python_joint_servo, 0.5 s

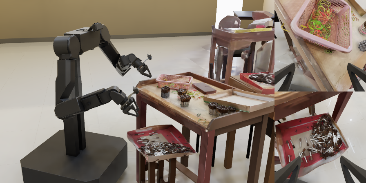R joints -6 17 0 -109 -22 11 67, 444 -231 -8, 71 21 -67, 30 -95 3, 74. L joints 17 -36 -43 136 22 80 -67, 368 224 65, 78 -3 -63, 27 -89 37, 99. Camera 998 -1725 695, -33 88 -34, 94 35 0
right.servo_j([-0.105, 0.298, -0.007, -1.904, -0.384, 0.194, 1.163])
right.gripper.move(0.074)
left.servo_j([0.294, -0.632, -0.757, 2.368, 0.381, 1.401, -1.175])
left.gripper.move(0.099)

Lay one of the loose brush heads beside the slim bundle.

right.servo_j([-0.285, 0.431, 0.138, -1.738, -0.598, 0.336, 1.408])
right.gripper.move(0.051)
